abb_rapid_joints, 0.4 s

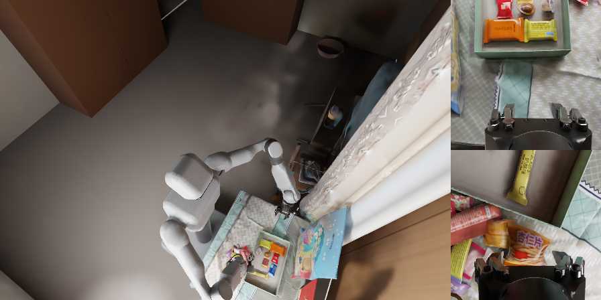R joints 20 65 -112 92 131 -21 32, 353 -154 24, 1 -3 -100, 46 -89 4, 81. L joints -33 -42 108 -81 -43 12 39, 461 301 130, 0 -20 -98, -100 -8 2, 56. Camera 367 -347 1858, -25 47 -84, 88 47 0
T_ROB_R: MoveAbsJ [20.4,65.3,-112.5,92.2,131.2,-20.6,31.5], vmax, fine, tool0;
T_ROB_R: g_MoveTo 81.4;
T_ROB_L: MoveAbsJ [-32.8,-41.5,108.2,-80.7,-43.1,12.1,39.3], vmax, fine, tool0;
T_ROB_L: g_MoveTo 55.8;

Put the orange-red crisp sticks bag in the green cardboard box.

T_ROB_R: MoveAbsJ [20.7,65.2,-112.5,92.8,131.5,-20.0,32.0], vmax, fine, tool0;
T_ROB_R: g_MoveTo 72.0;
T_ROB_L: g_MoveTo 56.5;
